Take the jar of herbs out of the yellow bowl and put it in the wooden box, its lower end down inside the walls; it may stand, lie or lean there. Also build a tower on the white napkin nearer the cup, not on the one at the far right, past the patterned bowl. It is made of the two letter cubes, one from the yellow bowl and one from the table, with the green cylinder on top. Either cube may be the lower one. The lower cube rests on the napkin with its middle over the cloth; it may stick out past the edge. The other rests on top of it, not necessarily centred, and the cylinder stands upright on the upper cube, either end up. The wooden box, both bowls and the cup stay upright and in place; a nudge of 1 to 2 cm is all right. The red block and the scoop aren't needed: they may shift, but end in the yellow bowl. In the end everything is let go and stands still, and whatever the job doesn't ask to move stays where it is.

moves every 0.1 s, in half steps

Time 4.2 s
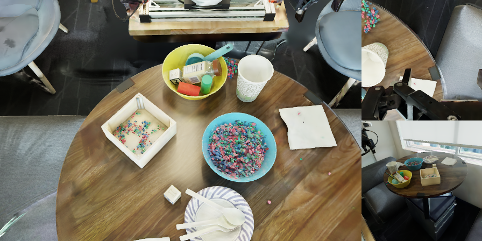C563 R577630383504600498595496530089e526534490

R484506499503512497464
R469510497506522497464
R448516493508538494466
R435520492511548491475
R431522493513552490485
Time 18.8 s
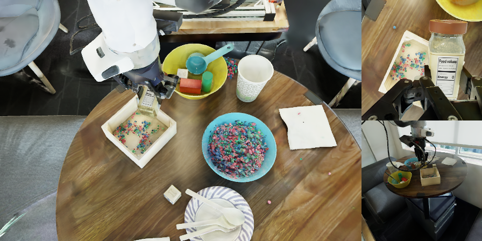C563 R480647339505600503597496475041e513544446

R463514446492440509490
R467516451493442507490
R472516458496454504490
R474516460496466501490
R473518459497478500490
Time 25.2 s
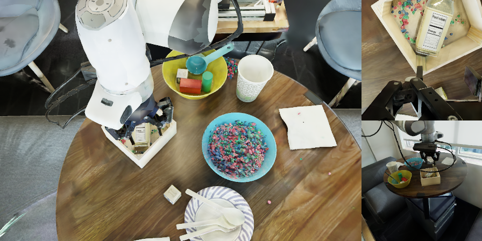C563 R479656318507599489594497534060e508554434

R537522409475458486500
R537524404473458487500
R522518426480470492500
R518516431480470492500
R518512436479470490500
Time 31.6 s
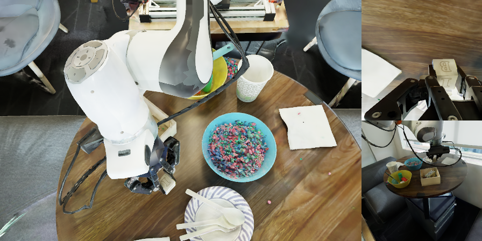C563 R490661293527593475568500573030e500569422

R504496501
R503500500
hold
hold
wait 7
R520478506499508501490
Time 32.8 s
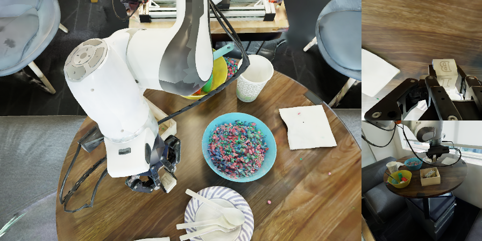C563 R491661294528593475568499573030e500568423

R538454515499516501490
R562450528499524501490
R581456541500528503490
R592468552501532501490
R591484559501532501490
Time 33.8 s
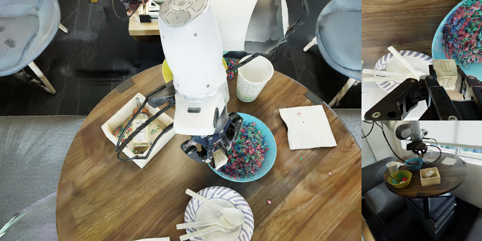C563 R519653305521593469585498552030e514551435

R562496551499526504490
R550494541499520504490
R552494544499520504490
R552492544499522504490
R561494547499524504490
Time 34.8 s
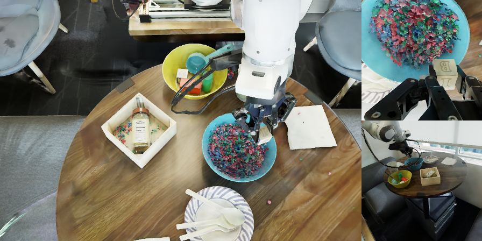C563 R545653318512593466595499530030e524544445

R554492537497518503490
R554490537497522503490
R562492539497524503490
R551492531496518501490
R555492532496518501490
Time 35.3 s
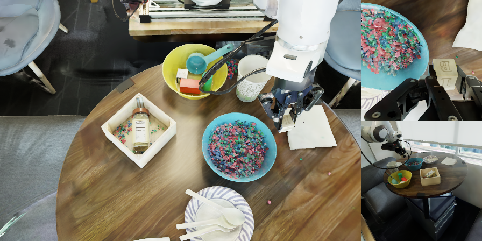C563 R558653325508593465598499519030e528542449

R555492532496522501490
R565490537496524501490
R551490528497518500490
R554494531497520500490
R555496532499524501490
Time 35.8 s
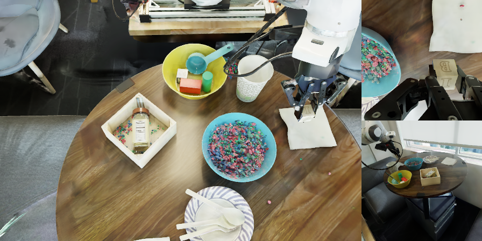C563 R570653331504593464600499508030e531541452

R564500538499526501490
R550500532500520503490
R547514530500518503490
R544528527500518503490
R547540527500518503490
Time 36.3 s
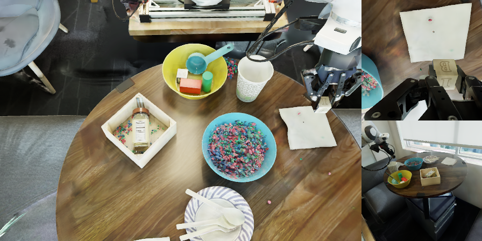C563 R582655338499593463600499496030e534541453

R535564518500512503490
R521576507500508503490
R506578494
R500570486
R499550484
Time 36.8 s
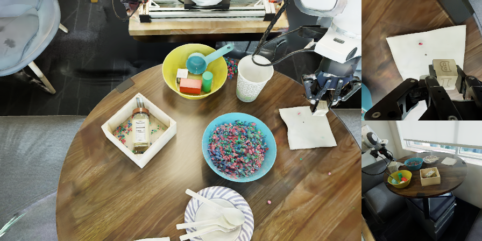C563 R585668341497593464600501492030e538544448

R503538486
R506530486
R506528486
R506526486
R504526484
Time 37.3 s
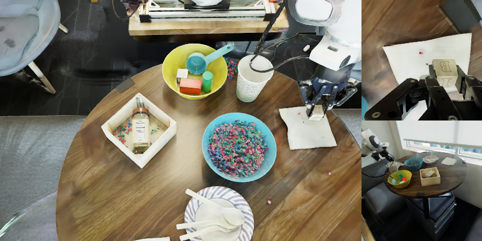C563 R585673341497593465600500492030e539546445

R504520484
R504520484
R504520484
R504518484
R504514484
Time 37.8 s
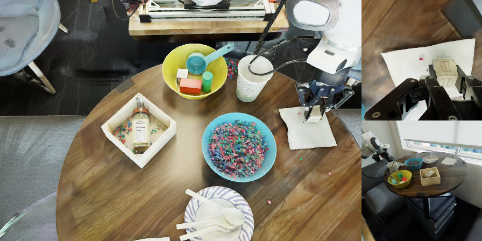C563 R585676342497593465600500492030e539547443

R506510483
R506506483
R506504483
R506502483
R504502482
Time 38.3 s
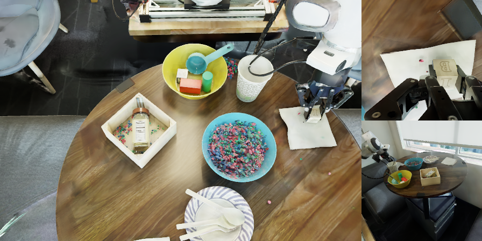C563 R585677341497593464600500492030e540547443

R504504484
R504504487
R503502492
R501500496
hold
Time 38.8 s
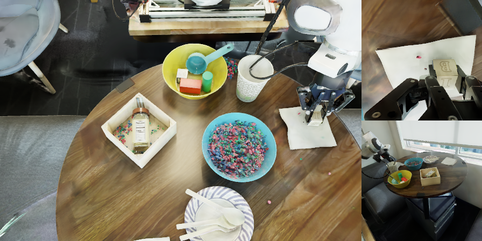C563 R586677339497593463600500492030e541548442

hold
hold
hold
R499500501500500500523
R499500501500500500523
R499500501500500500523
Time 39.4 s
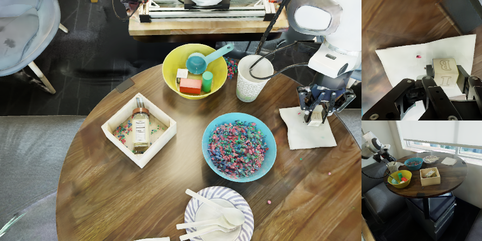C563 R586677339497593463600500492040e541548442

R499500501500500500516
R499500501500500500507
hold
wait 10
R500470503501500499490
R500440503503500500490
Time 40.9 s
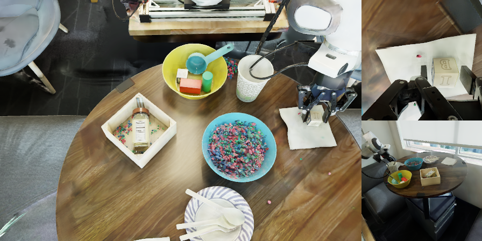C563 R586676339497593463600500491046e540547443

R499396504507500499492
R499362507511498500500
R489344514514498500500
R480340520516496501500
R458374531517494500500
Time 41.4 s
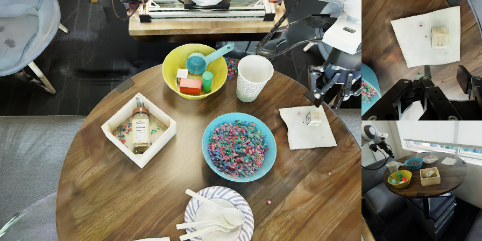C563 R584653339497594466599499489042e535541453

R441410540517494500500
R431440544517494500500
R421470551517494500500
R418488557517494500500
R415496560516494499500
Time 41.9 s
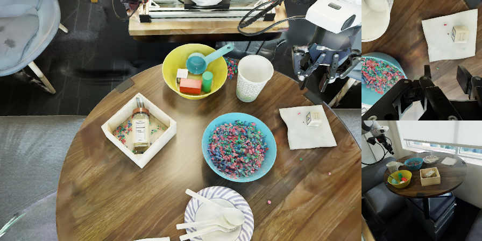C563 R570643343496596473599501488042e530537463

R411500561514494497500
R411502561514494497500
R411502561513494496500
R414502561513494496500
R414500561513494496500
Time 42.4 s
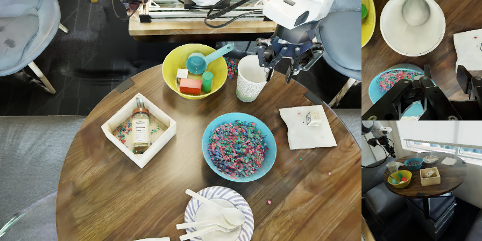C563 R552644350496598479599501488042e526535470

R417500561513492496500
R444498548510492496500
R445498547510494496500
R441500548510494496500
R428500553511494494500
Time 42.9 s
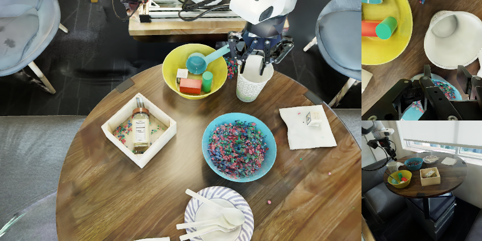C563 R538645357496598483599502488042e523534476

R446498543508494494500
R445498544508494494500
R442498547510494493500
R431500550511494494500
R421502551511494494500
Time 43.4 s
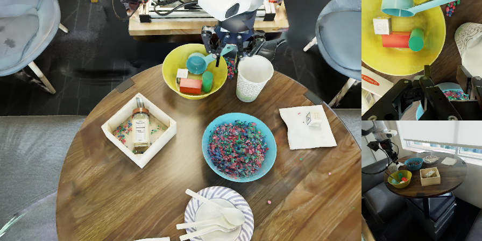C563 R524646363496599487599502488042e521534480

R418502551511494494500
R420504553511492494500
R425514550511492494500
R429524548513492493500
R436530544511494494500
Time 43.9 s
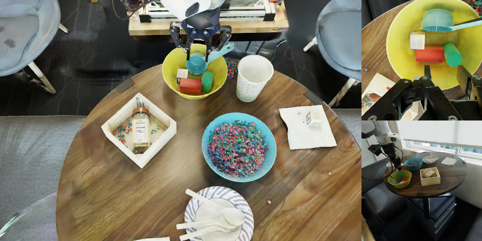C563 R507649370497600493599502488042e519534483

R455524534510494493500
R472532523508494494500
R486536514507494496500
R493540507507494496500
R494540503506494494500
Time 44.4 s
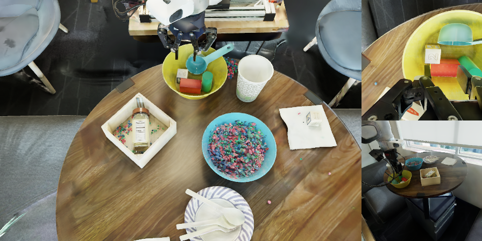C563 R501655375498600498599502488042e518534481

R494536500503494494500
R494530497503494494500
R497526497501494496500
R497522497500494494500
R497522497500494494500
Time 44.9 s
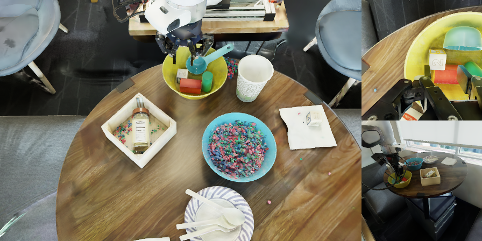C563 R500660376497600500599503489042e518534477

R497520497500496494500
R500514497500496494500
R501510496500496494500
R504506496500496494500
R504504496500496494500
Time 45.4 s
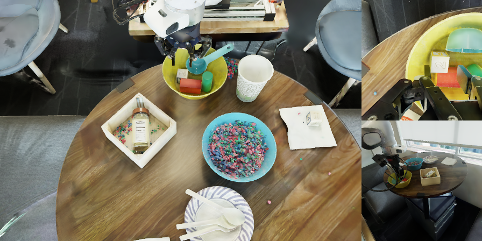C563 R499662376497600500599503489042e518534476

R503502494500496494500
R503502494500496494500
R503502494500496494500
R500500494
R500500494
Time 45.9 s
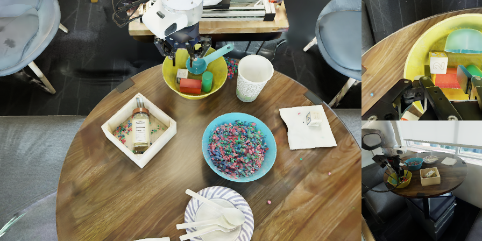C563 R500663376500600500600500490042e518535475

R500498494
R500498494
R501498496
hold
hold
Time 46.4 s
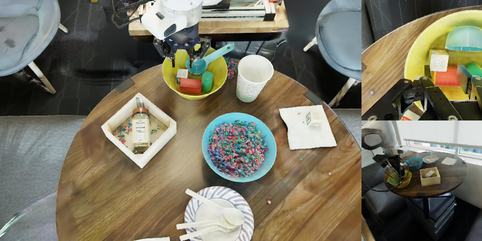C563 R499662375500600500600500491042e518535474

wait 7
R500522506500506500500
R500544506500510500500
R499560504500510500500
R500570503499508501500
R501564501499506501500
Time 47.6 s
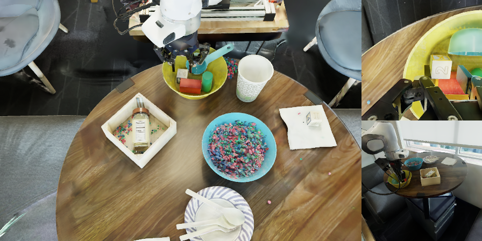C563 R499669376501600501599499488042e518535470

R501554501497506503500
R501534499
R503518500
R503508500
R503506503
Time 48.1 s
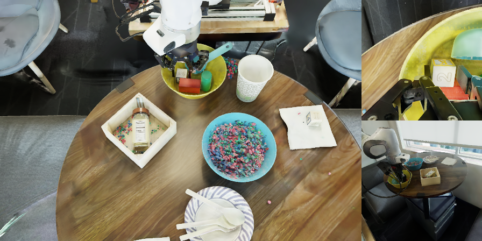C563 R499674375500600502599500488042e518536466

R503506503496504501460
R503506503496504501460
R504506504497502500460
R504504504499502501470
R503504506500502500471
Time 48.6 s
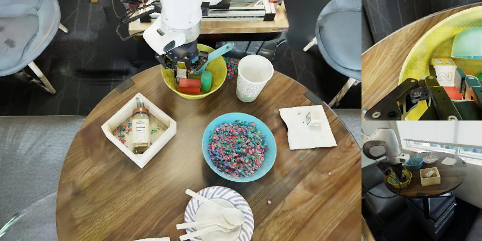C563 R499674375500600500599500486029e518536466

R503504506500500500471
R503504506500500500471
R503504506
R503504506
R503504506
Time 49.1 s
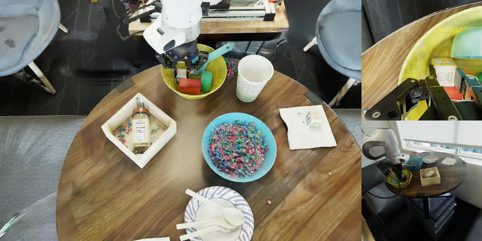C563 R499674375500600499599500486029e518536467

R503502506
R503482506
R503460506
R503434506
R501408504
R499382501
R494366500
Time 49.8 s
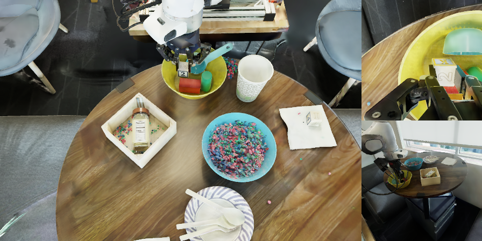C563 R501666376501600500599499485029e518535473

R493392499
R490426499
R489458500
R487478501504498504490
R487484501504498504490
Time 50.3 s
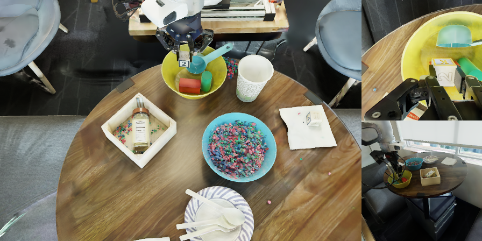C563 R501656376502600498599498486029e518534480

R487484499504498504490
R489482497
R491484494
R494490497
R499496499
